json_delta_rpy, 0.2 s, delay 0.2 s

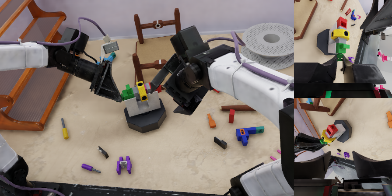R 237 -94 158, 47 42 -77, -32 -73 -60, 77. L 277 58 125, -1 -85 -53, -76 -33 55, 18. Camera -250 -196 701, 65 21 -73, 14 -98 -16

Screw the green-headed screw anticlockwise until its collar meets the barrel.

{"right": {"grip": 0.86}, "left": {"position": {"x": 1.1, "y": 0.1, "z": 0.1}, "rotation": {"roll": -3.0, "pitch": 7.5, "yaw": -0.3}, "grip": 0.00}}
